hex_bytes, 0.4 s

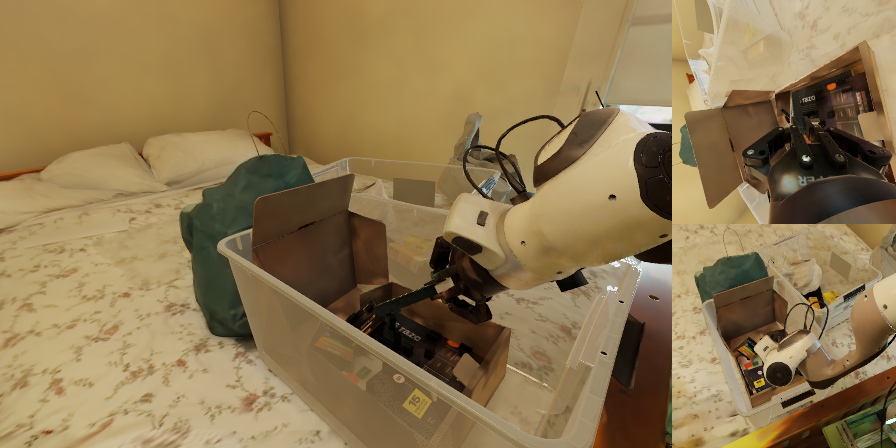R 162 324 439, -24 74 62, 29 67 -69, 18. Camera 441, 0 42 91, 100 1 0

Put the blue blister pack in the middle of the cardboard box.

837854849800800800FF9
